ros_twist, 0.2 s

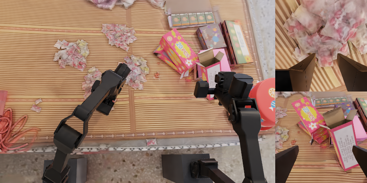R 350 -307 255, 73 1 -69, 1 -100 -1, 86. L 336 91 27, -4 2 -100, 90 -44 -4, 35. Camera 83 90 1012, 28 -12 -95, -3 -99 12

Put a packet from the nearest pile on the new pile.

right_twist: {linear: {x: 0.000, y: 0.000, z: 0.000}, angular: {x: 0.00, y: 0.00, z: 0.00}}
right_gripper: {position: 0.086}
left_twist: {linear: {x: -0.004, y: 0.003, z: -0.022}, angular: {x: 0.00, y: 0.00, z: 0.00}}
left_gripper: {position: 0.034}
